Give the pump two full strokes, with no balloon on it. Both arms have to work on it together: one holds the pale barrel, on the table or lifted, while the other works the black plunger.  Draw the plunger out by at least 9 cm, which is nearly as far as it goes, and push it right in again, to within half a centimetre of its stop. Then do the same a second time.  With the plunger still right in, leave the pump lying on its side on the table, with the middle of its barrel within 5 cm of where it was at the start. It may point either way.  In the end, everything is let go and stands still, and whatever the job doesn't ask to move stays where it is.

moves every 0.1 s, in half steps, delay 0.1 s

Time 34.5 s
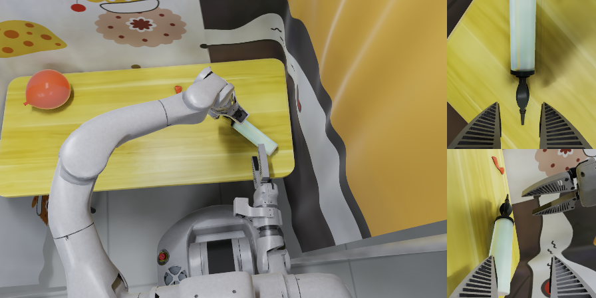C573 R524785336491514599516402516081e569755177 L497782371505596528437525427061e435665295

hold
hold
hold
hold
hold
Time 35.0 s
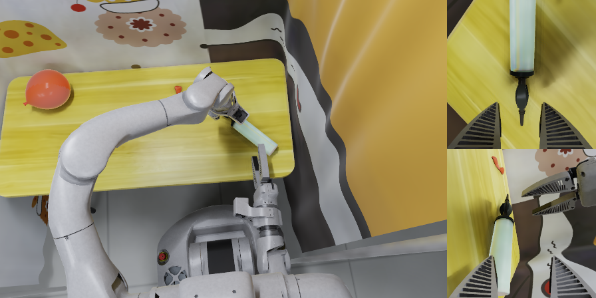C573 R524785336491514599516402516081e569755177 L497782371505596528437525426061e435664295

hold
hold
hold
hold
hold
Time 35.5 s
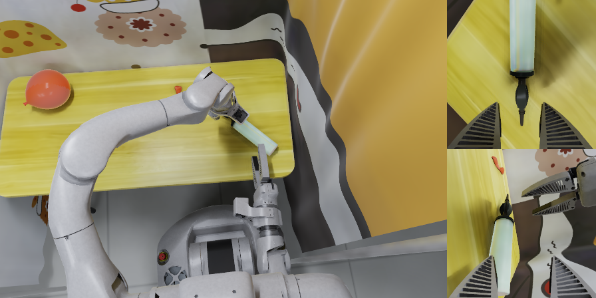C573 R524785336491514599516402516081e569755177 L497782371505596528437525426061e435664295

hold
hold
hold
hold
hold
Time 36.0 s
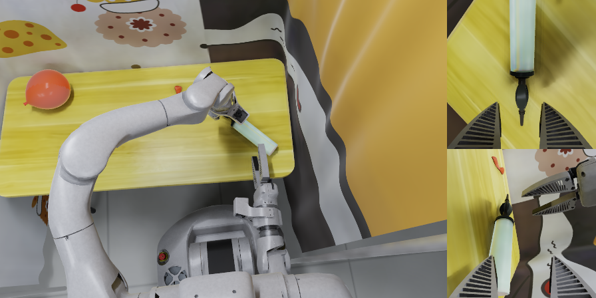C573 R524785336491514599516402516081e569755177 L497782371505596528437525426061e435664295

done
